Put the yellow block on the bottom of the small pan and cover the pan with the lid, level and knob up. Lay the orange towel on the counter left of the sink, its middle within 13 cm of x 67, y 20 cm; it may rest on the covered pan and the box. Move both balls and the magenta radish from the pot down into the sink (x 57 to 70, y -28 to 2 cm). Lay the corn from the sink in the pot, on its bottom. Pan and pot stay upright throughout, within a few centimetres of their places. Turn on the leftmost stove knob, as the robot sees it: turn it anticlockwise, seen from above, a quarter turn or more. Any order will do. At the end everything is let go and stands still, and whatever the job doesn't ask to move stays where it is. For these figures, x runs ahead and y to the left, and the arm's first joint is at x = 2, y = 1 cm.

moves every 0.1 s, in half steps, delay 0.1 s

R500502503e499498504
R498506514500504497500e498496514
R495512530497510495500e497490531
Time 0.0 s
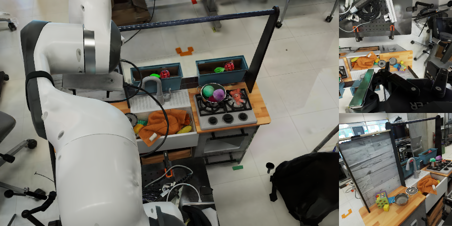C557 R444668372479598496403479488088e485604259

R492522552498518490500e494484556
R486530578498524487500e489478580
R479542598497530482500e484476605
R472552616497534479500e477476628
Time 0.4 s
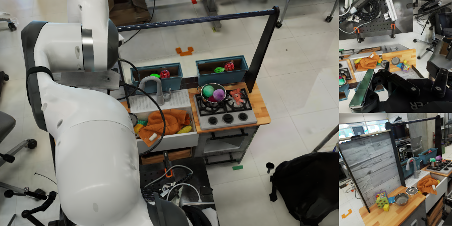C557 R443674380485599497401485499088e484602267

R461566630498538477500e467480646
R452580641500540476500e457488661
R446596649501542474500e448500671
R435612652504544474500e434514678
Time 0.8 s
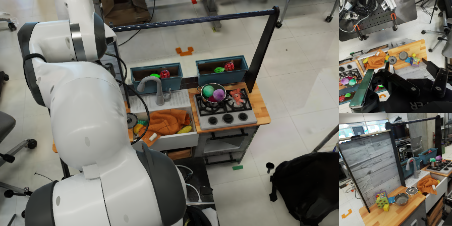C557 R437687398496600499402497519088e478601287

R426630653507544474500e424530680
R416646649511544475500e413546678
R404660642514542475500e402564672
R395672631518540476500e393580661
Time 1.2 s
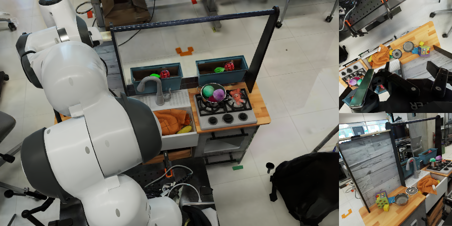C557 R427706414507600502407506537088e469605307

R391682617521538479500e388596649
R390692603524534481500e385610633
R392698589526530482500e385622618
R393700572526528485500e387632601
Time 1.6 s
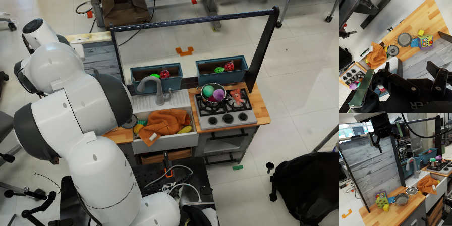C557 R411735426519598509416511553088e454618326

R395698557526524488500e391638583
R400692543525520492500e399640566
R409684529525516495500e409636551
R418670519524514497500e418630537
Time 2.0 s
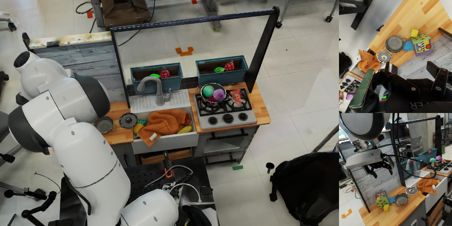C557 R396765429525595517422509562088e439636337

R430654511523512498500e431620525
R439634506520510501500e442608516
R451610505517506502500e454592511
R462582507514504502500e466572505
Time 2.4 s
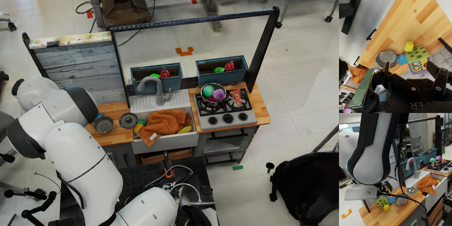C557 R386790425526594523426505567088e430652341

R473550513511504502500e476550503
R482524518510502501500e486530501
R489506522509502502500
R493498520507500501500
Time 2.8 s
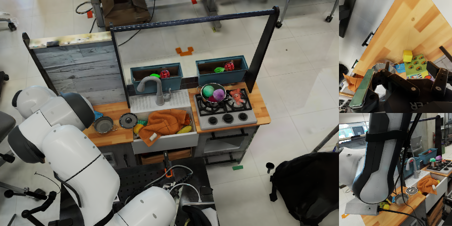C557 R384795425526593524427503568088e427658341

R494496516506500502500
R497498513
R498500511
R498500509
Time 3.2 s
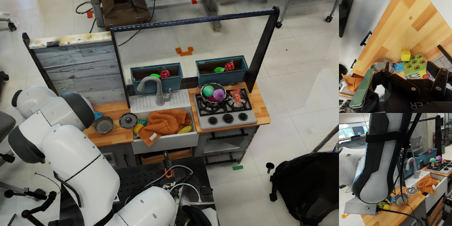C557 R384795427526593526427501568088e427658342

R498502506
hold
hold
hold
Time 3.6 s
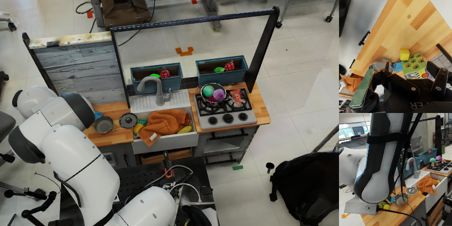C557 R383795427525593527427500568088e427658342

hold
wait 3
R505514507500500500478
R507528514500500500478
R509542521500500500464
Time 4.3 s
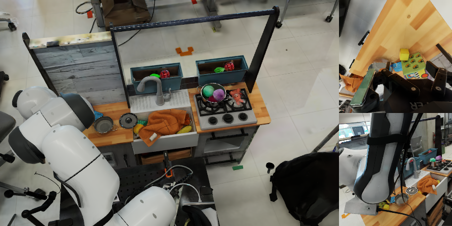C557 R384796428526593527427500568075e427660342

R509552523500500500474
R509560526500500500482
R509564526499500502492
R509562526
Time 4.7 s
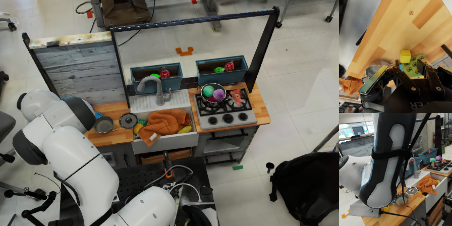C557 R386805430527592528427501568047e426667344

R509560526
R509554523499500502495
R510548519499498502495
R507532514497498503495
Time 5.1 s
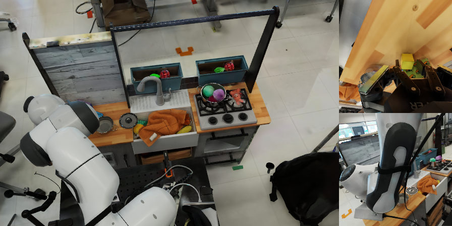C557 R388812433527592528427501569042e427674345

R503518508
R502508504
hold
R502500501497498500460
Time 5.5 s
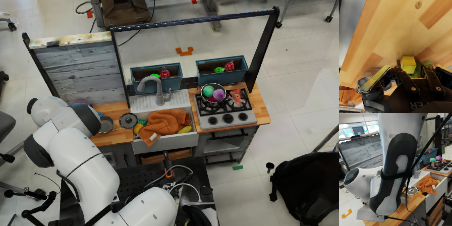C557 R388814433527592528427500569041e427677346

R502500501497498500460
R503500500497498500460
R503500500497498500470
R503500500497498500471
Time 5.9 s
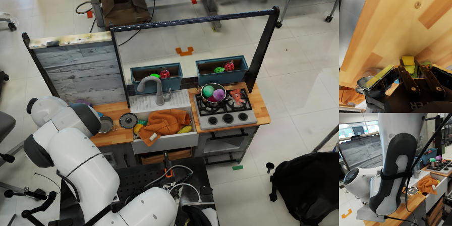C557 R388814433527592528427500569029e427677346

R503500500497498500471
hold
hold
hold
hold
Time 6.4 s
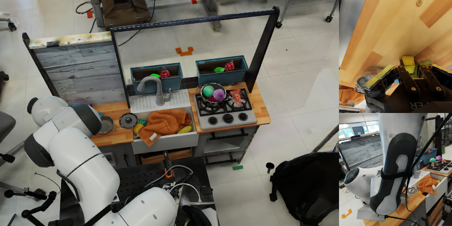C557 R389814434527592528426501568029e427676346

R496470480
R493442462
R505408457499498502490
R519380453497494500490
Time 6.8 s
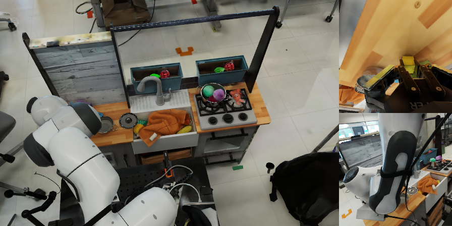C557 R387809433525593528426500567029e428671345

R545396463498484499490
R569424469498472499490
R587458475498466499490
R599480480497462497490
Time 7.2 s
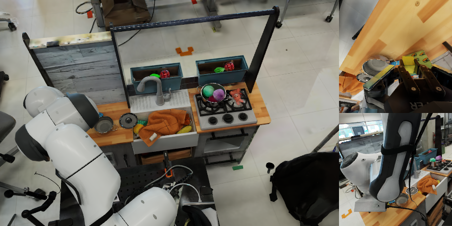C557 R392799432522592531419499558029e430661345

R601490484497462497490
R595488487498462499490
R590486490498462499490
R586482489498460499490
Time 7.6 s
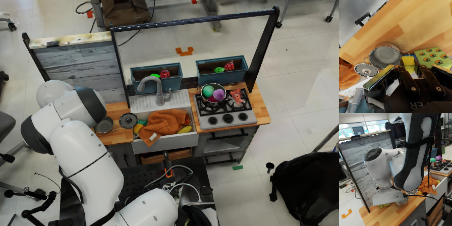C557 R407801433514593535407500538029e436656348

R576496489498464499490
R567508487498470499490
R546506487498480499490
R526518485498488499490
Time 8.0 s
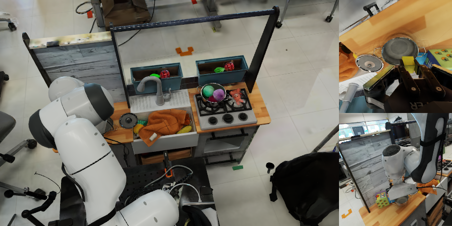C557 R416803433510593536403500525029e439656349

R510526488500494500490
R505532488
R504532493
R503522500
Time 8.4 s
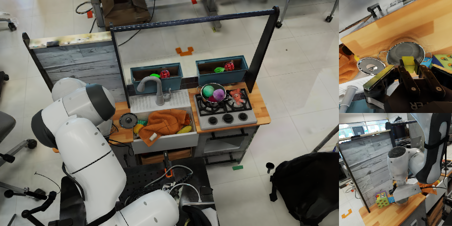C557 R417807431508593535403500522029e439658350

R502516504
R502514504
R502514504
R502516501
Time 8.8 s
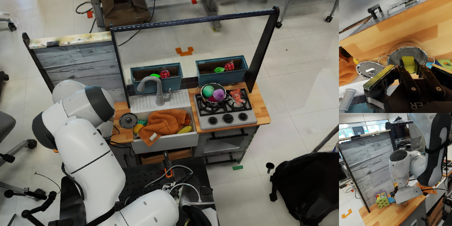C557 R417810431508593535402501521029e438661351

R502518501
R500512503
R500506503
R500502506
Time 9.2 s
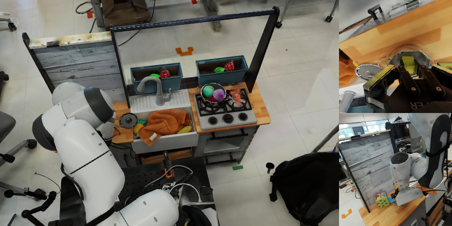C557 R417812430508593535402501520029e437662351

R500498506
R500498506
R499498504
hold
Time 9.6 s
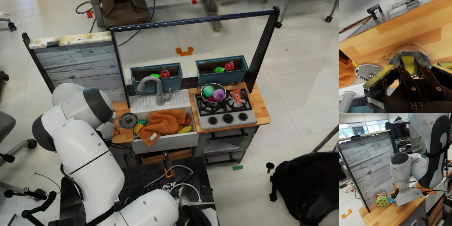C557 R418812431508593536402501521029e437663350

hold
hold
hold
hold
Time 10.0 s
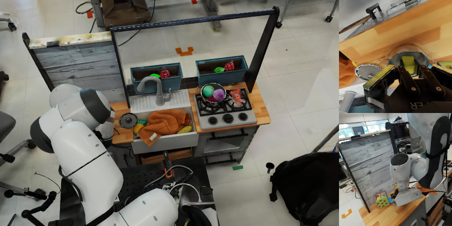C557 R417812431509593537403500522029e435663350

hold
hold
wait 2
R501500498498500499517
R501500498498500499517
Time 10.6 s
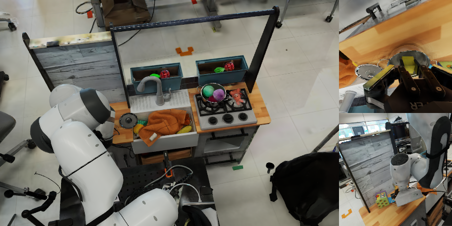C557 R417812431509593537403500522029e435663350

R501500498498500499517
R501500498498500499510
hold
hold
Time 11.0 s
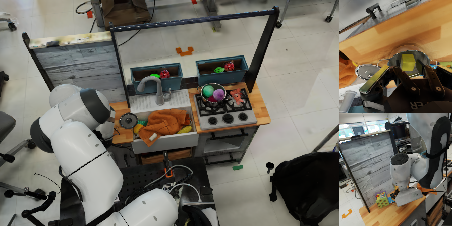C557 R417812431509593537403500522046e436663350

hold
hold
hold
hold
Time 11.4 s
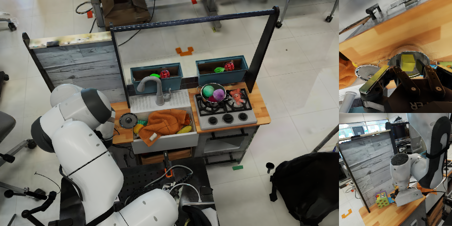C557 R417812431509593536403500523045e436663350

hold
hold
R501466496
R502434491
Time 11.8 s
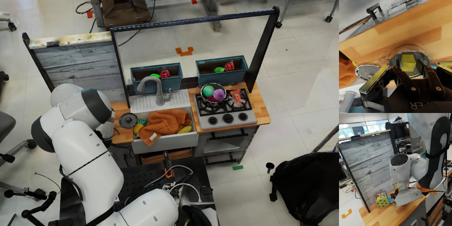C557 R417811431509593536402501522045e437661350

R517410493496496502500
R535398490492492501500
R556418493485486503500
R571446498480482501500
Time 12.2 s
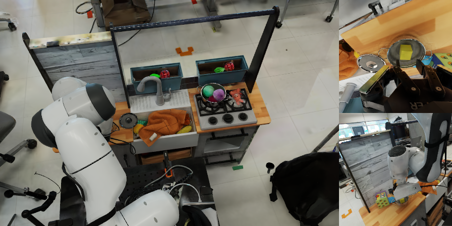C557 R421800434507594534401502517045e447654352

R575474501477478502500
R574492506476478503500
R567502505476478503495
R560508510476478503495
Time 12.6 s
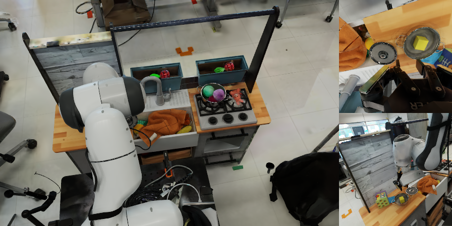C557 R432798436504597525400503506044e463650356

R556510514476478503495
R551514517476478503500
R529520512483486504500
R522532511483486504500
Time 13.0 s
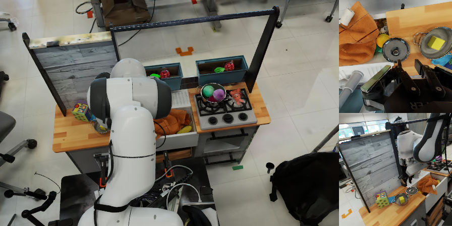C557 R442795440502599516400503494039e478651359

R518540507483486504500
R515542507482488506500
R508538507488492505500
R502542504490498505500
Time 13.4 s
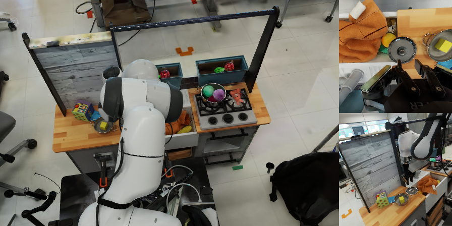C557 R447797442501600509401502485039e484654360

R496544499495502503500
R491546495495502503500
R491544495495502503500
R493542496
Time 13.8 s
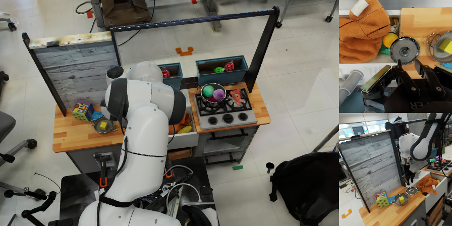C557 R448801442500600508401502484039e486657361

R494542498
R494540498
R495534496
R494528495
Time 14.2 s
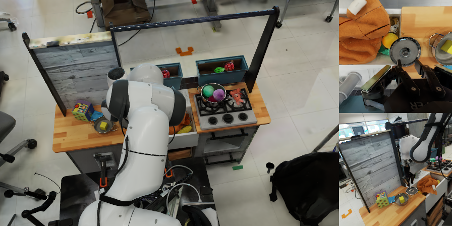C557 R448803442500600507401501484039e486660362

R494524495
R495522493
R495522493
R495520493
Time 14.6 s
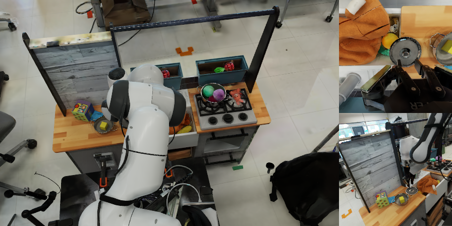C557 R447805442499600506401500485039e486661362

R497516497
R499508502
hold
R500498503
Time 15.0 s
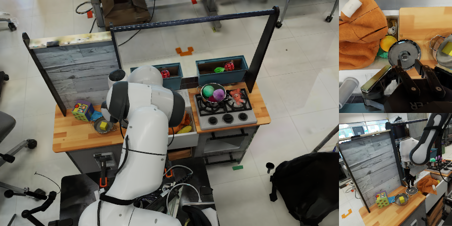C557 R447807441499600505401500485039e486662362

hold
hold
hold
hold
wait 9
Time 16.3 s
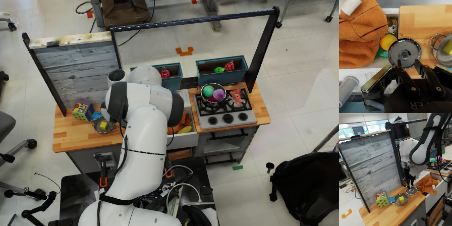C557 R447807442499600506401500485039e485663362

R503498497
R503498497
R504518495
R505538497
R504550495
R500560497
R496550502
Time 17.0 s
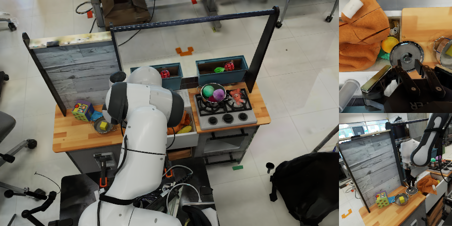C557 R449811440499600505401500485039e485664363

R492538509
R494524516
R494516519
R494516519
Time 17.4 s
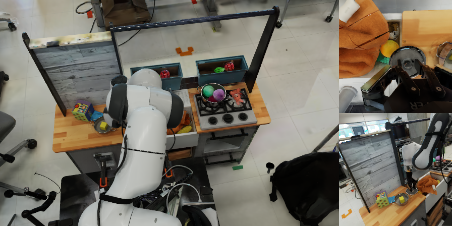C557 R448813439499600505401500485039e485666363

R494516516
R494516513503500500461
R496514507503500500461
R500508506501500498464
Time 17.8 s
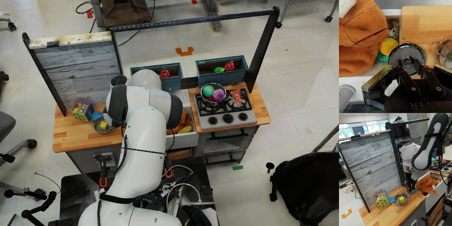C557 R447815441499600506401500485022e484668364

R502504504501502498474
R502502501500502500482
R501502498500502500482
R501502496500502500482
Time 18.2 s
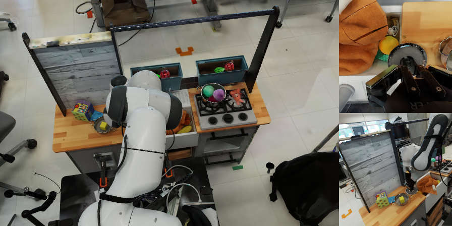C557 R448815442499600507401500485018e484669364

R501502496
R501502496
R501502496
R501502496
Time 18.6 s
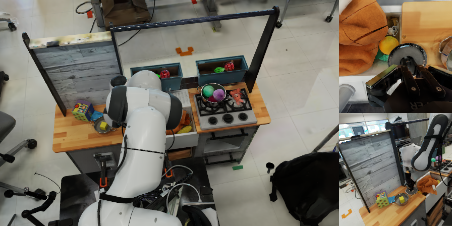C557 R448815442499600507401500486018e484668364

R501470490
R503440484
R497400482
R492360482
R471366475
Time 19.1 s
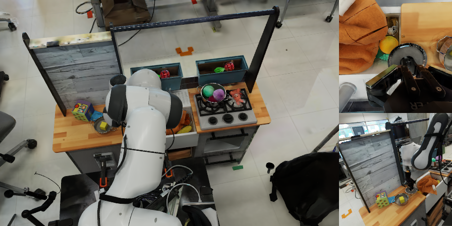C557 R447809442499600508401500486018e484664363

R455390464
R444430452493500496490
R435462450493500496490
R434478454493500496490
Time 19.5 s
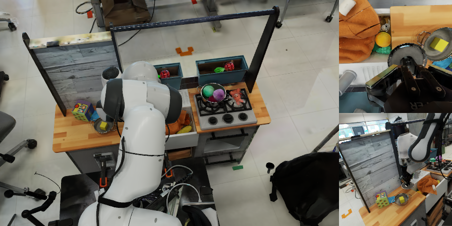C557 R438799440498600509401499486018e482656361

R435482459494500498490
R439482466495500496490
R441484470495500496490
R441490473495500496490
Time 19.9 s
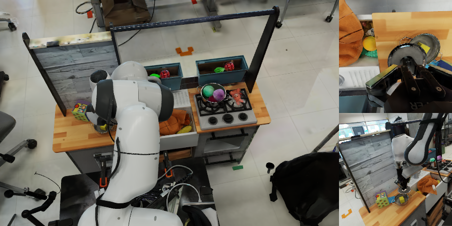C557 R426800435497600508401498485018e476656361

R447494476497500495490
R462496483497500495490
R475504489
R485510495
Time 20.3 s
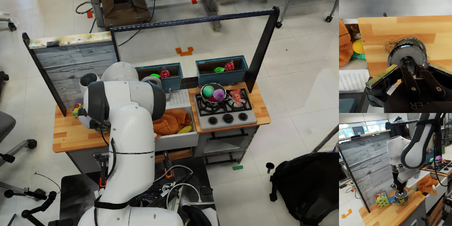C557 R419801432498600508401499485018e472657361

R491514498
R494510500
R496508505
R498506506
